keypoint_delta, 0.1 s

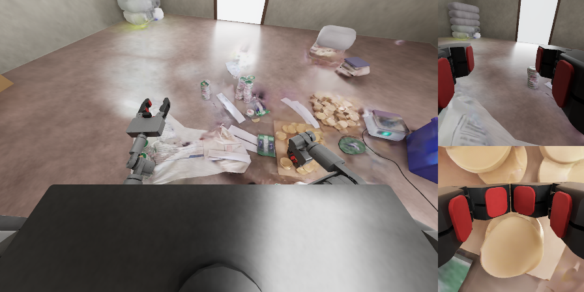R 621 951 423, 32 94 10, 26 1 -97, 1. L -409 549 676, 0 6 100, 100 0 0, 106. Base. Camera 968, 0 86 51, 100 0 0

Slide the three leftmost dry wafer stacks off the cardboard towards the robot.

R495502504503496510506496521 L500500500500500500500500500 B500500500
